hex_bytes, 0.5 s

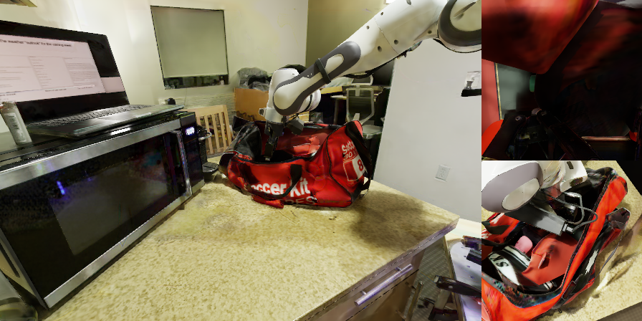R 98 336 815, -16 99 6, -31 1 -95, 71. Camera 406, -2 37 93, 100 5 0

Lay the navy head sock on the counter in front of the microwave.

77F7FF4B47E7808804A57
